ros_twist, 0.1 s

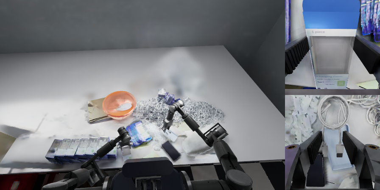R 560 -228 70, 3 2 -100, 53 -85 0, 39. L 434 146 9, 0 0 -100, 18 -98 0, 69. Camera -88 20 1280, 67 -3 -74, -6 -100 -1

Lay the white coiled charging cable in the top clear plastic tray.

right_twist: {linear: {x: -0.104, y: -0.092, z: -0.015}, angular: {x: -0.04, y: 0.07, z: 0.77}}
right_gripper: {position: 0.033}
left_twist: {linear: {x: 0.000, y: 0.000, z: 0.000}, angular: {x: 0.00, y: 0.00, z: 0.00}}
left_gripper: {position: 0.063}
